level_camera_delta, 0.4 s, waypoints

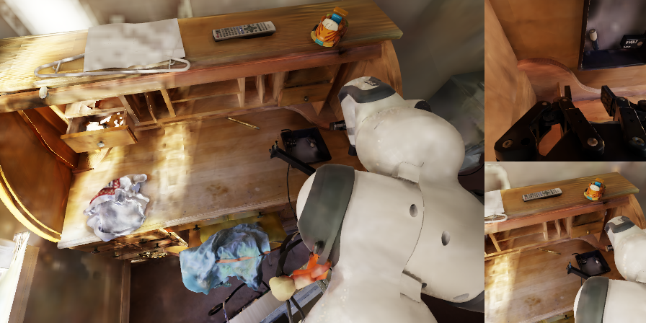R 361 681 537, -17 82 55, -98 -9 -17, 42. Camera 1026, 0 87 49, 100 0 0

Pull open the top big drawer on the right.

R514519441498499503512
